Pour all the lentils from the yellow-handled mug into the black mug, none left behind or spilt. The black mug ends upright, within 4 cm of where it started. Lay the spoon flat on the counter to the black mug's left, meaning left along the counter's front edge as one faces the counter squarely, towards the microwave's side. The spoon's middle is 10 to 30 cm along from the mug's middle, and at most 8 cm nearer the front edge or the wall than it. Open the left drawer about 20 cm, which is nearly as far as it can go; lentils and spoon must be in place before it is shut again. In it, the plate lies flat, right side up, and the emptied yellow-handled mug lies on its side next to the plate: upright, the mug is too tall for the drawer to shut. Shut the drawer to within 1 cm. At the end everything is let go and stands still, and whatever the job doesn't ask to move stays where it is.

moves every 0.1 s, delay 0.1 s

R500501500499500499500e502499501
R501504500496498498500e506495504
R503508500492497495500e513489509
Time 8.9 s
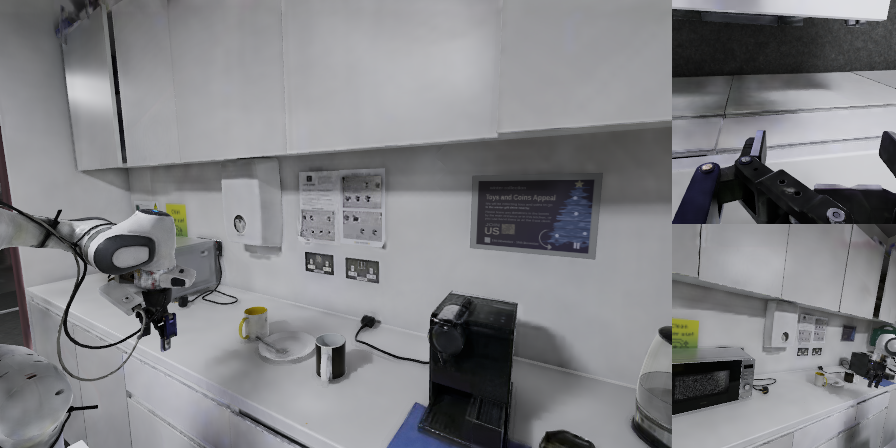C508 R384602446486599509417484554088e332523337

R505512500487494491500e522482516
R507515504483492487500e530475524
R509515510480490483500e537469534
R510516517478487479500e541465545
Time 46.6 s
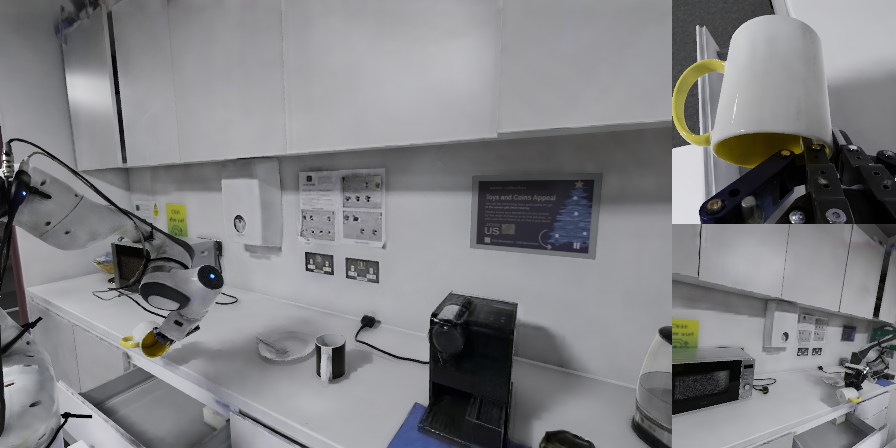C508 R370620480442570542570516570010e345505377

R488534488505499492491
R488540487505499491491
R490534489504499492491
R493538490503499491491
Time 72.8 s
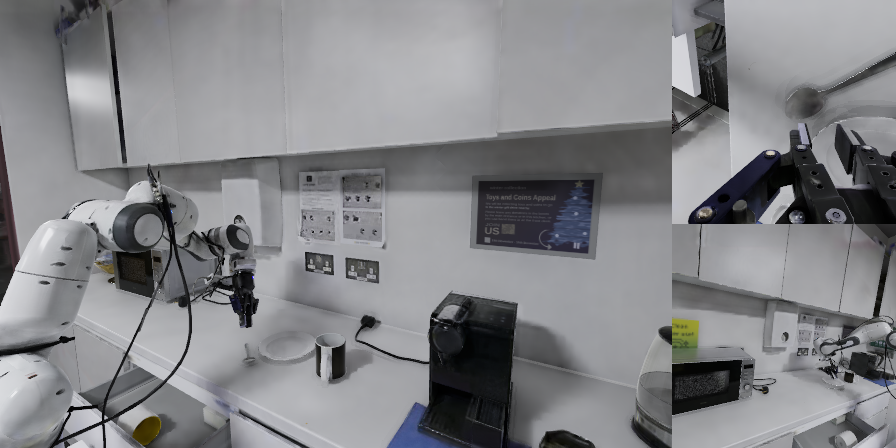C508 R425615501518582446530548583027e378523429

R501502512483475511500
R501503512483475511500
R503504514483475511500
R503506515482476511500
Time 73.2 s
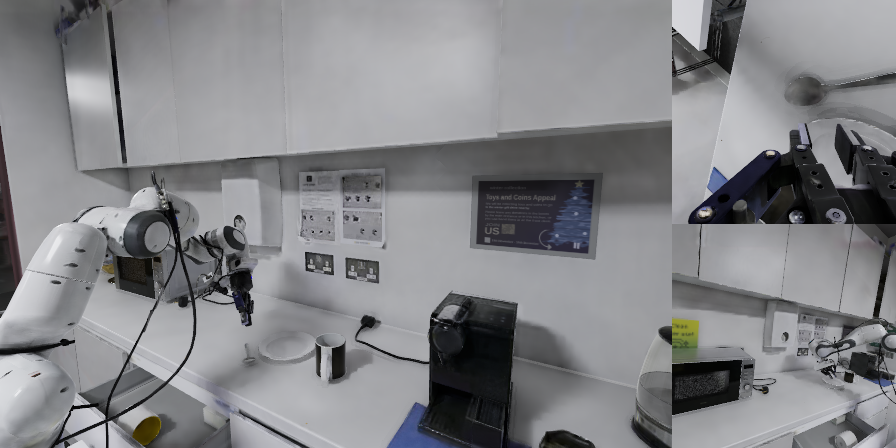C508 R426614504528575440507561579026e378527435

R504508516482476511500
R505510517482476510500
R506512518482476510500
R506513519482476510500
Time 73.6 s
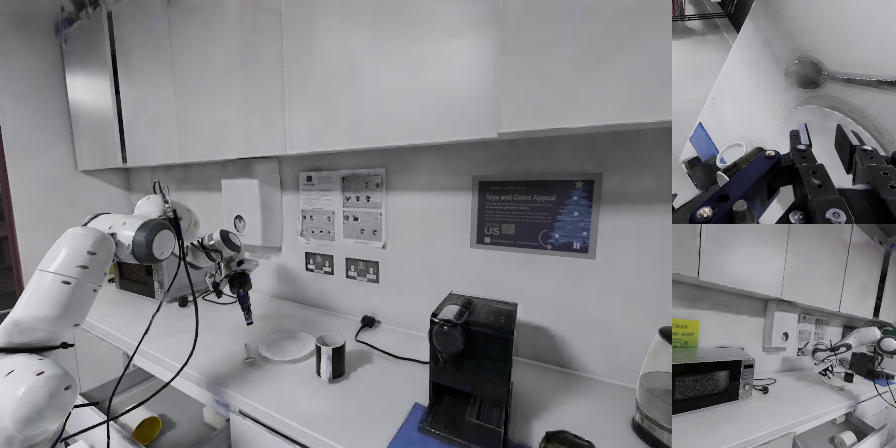C508 R427615508539568438484572568026e377532440

R506514519482477511500
R506514519482478510500
R505511514486484509500
R504510512487486508500
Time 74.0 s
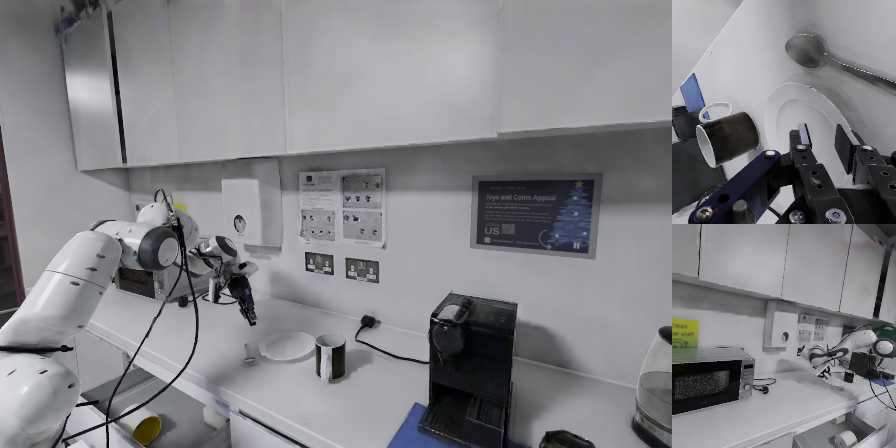C508 R429617513549562439467579552026e376536444

R504509511488487508500
R504509510488487507500
R502509509489489506500
R502510509489489506500
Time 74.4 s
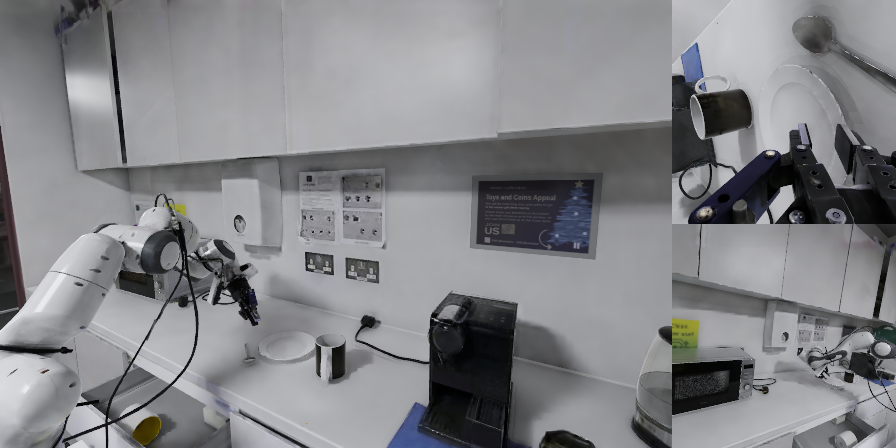C508 R430618516555558440458582539026e376539446

R502511510490489506500
R503512510490488507500
R502511508492491506500
R502511507494494505500
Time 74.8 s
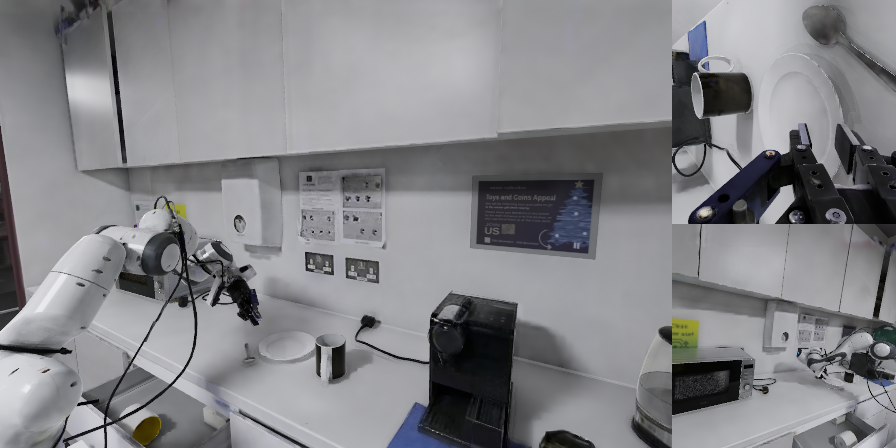C508 R431619517559555441453583530026e375540447

R502510506496497505500
R501510505497498504500
R501510505497498504500
R501510504497498504500
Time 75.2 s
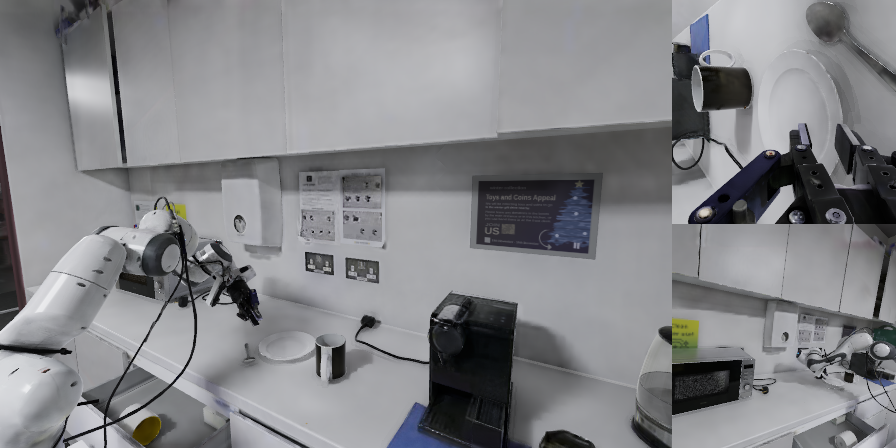C508 R431619518560555441452583528026e375541447

R501509504497499503500
R501507503
R500503502
hold
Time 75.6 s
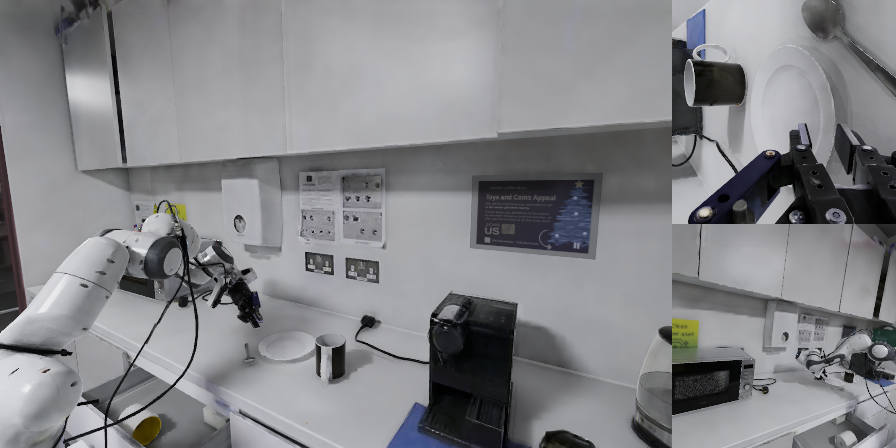C508 R431622519559555441449582526026e376543449

R499497499
R499496498
R499496497
R499497497
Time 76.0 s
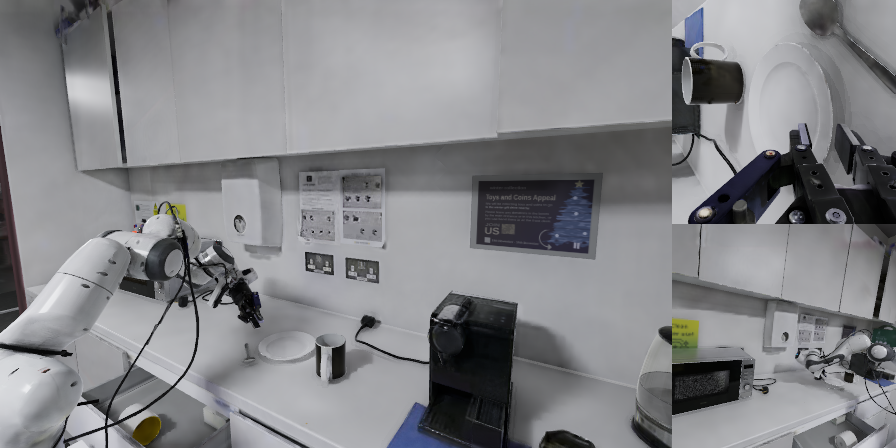C508 R431622519559556441449582526026e376543449

R499498497
R500499498
hold
hold
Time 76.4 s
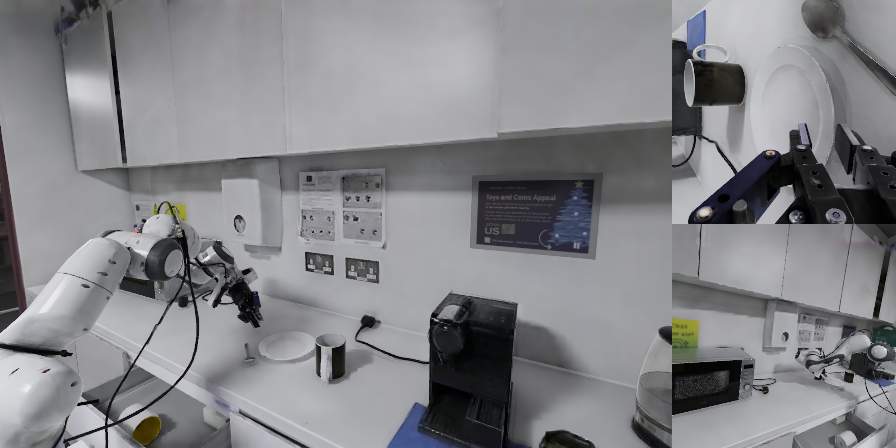C508 R431622519559555440449582526026e376543449

R504509496
R507519492
R511528489
R515532489
R515530491
R516524492504500500500
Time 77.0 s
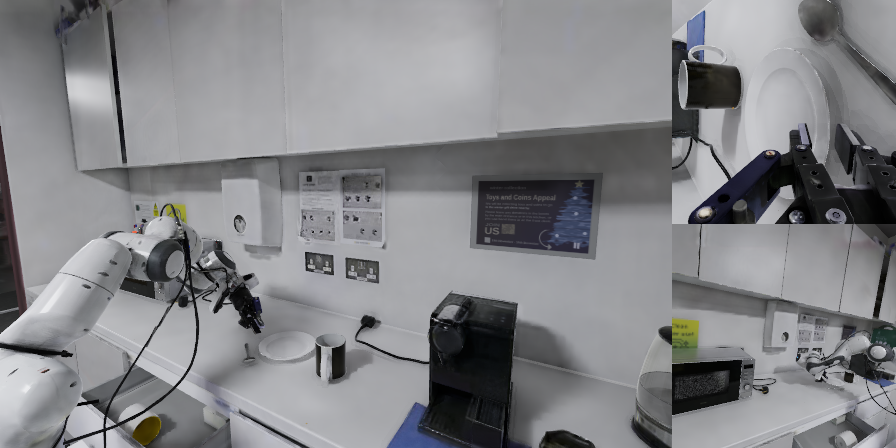C508 R434627516558553439449583523026e377544449

R515518493504500499500
R511513495504500499500
R511510495504500499500
R510508496504500499500
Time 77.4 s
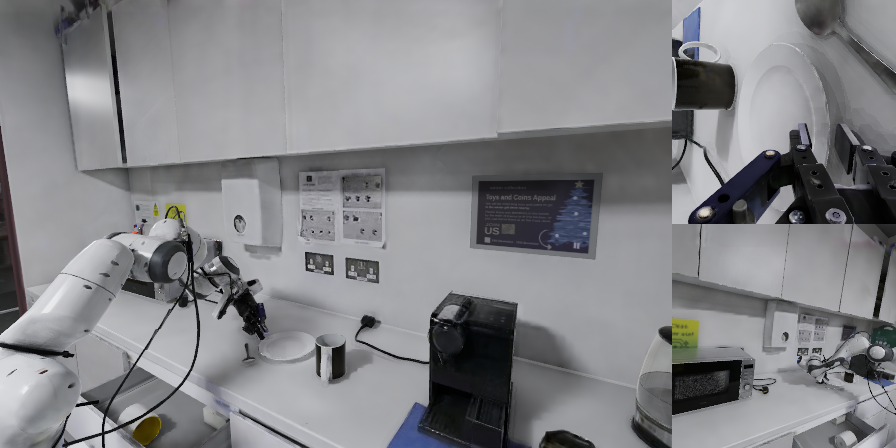C508 R437631514558553439448583523026e379545449

R511507495504500499500
R509506496504500499500
R509506495504500499500
R510506495504500499500
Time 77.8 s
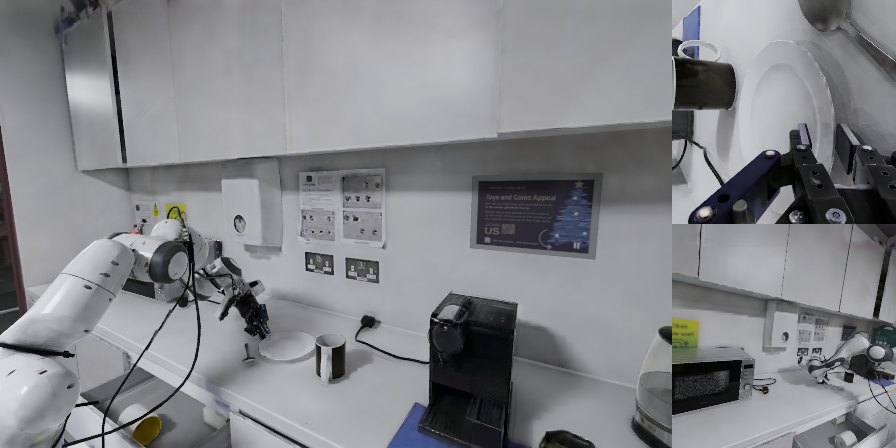C508 R439631513558553439449583523026e380545449

R510505494504500500500
R509505495504500500500
R507504496504500500500
R505503497504499499500
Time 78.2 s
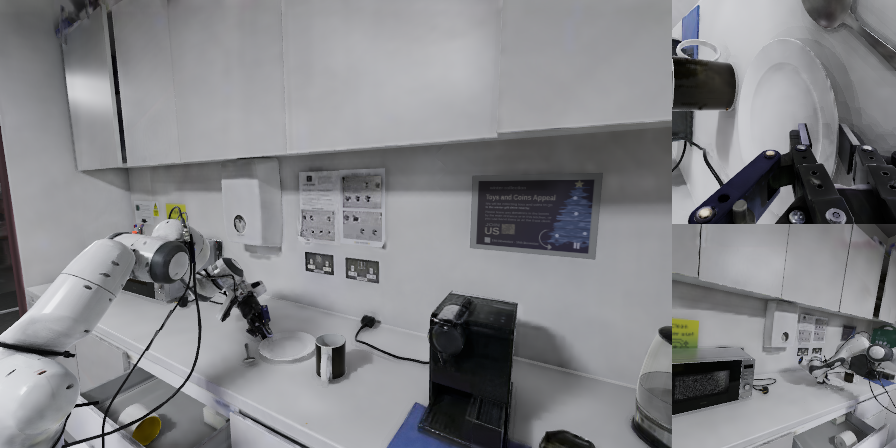C508 R441632513558554439449583523026e380545449

R503503497504499499500
R503503497504499499500
R503502497504500500500
R502501496503500500500
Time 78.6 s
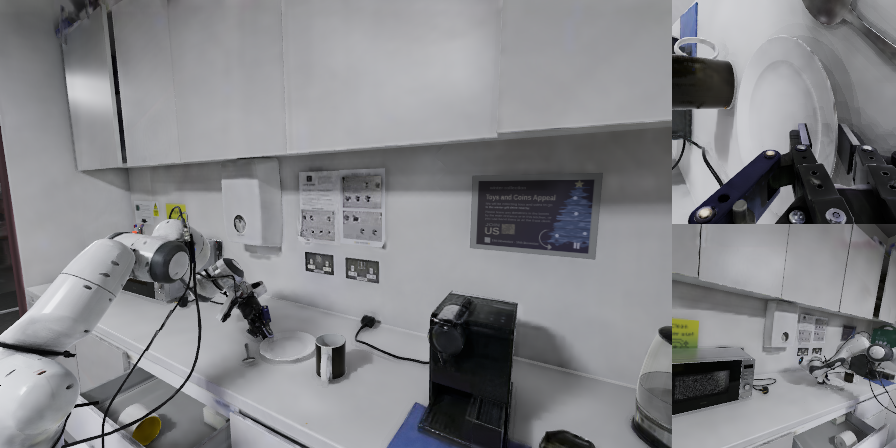C508 R441632513559554440449582524026e381544448

R501500496
R500501497
R499501498
hold
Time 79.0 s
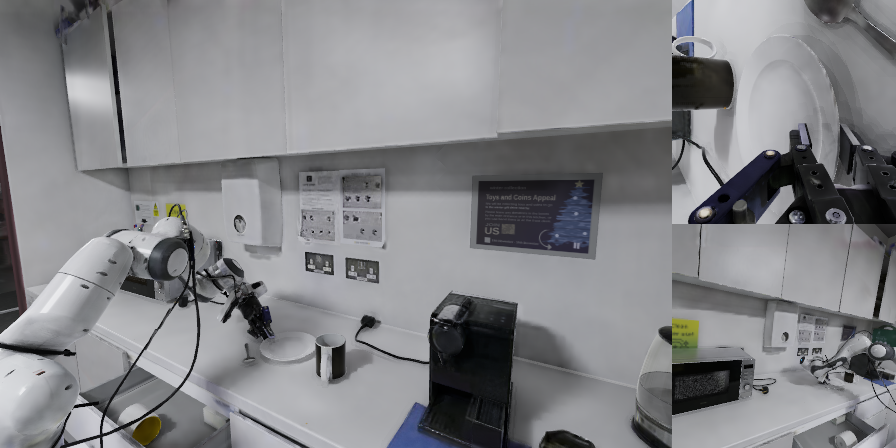C508 R442632512559555441449582526026e381542447

hold
hold
hold
hold
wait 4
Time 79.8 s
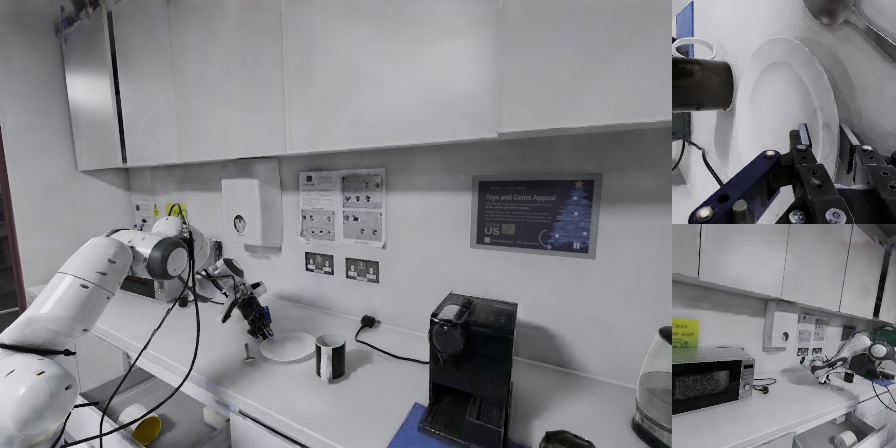C508 R442632512559555441449582526026e381542447

hold
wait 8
R500501501500500500474
R500501501500500500474
R500501501500500500477
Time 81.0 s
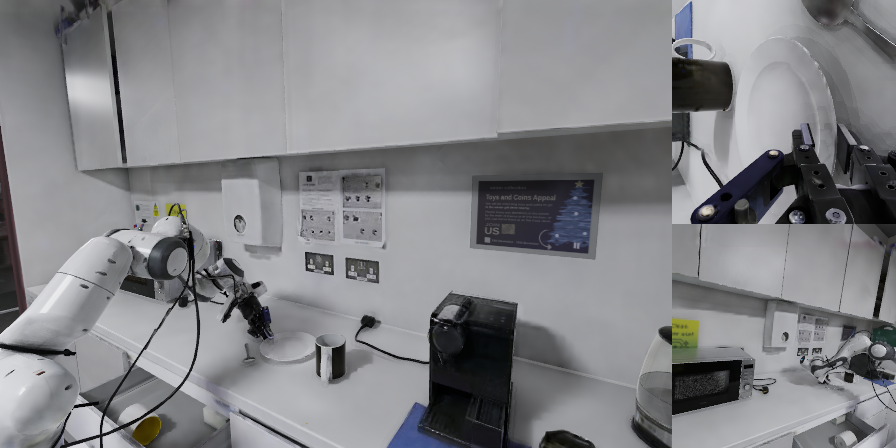C508 R441632512558556441449582526011e381542447

R500500501500500499487
R500500501500500499492
R500500501500500500492
R500500501500500500492
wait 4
R499490500
R499479500
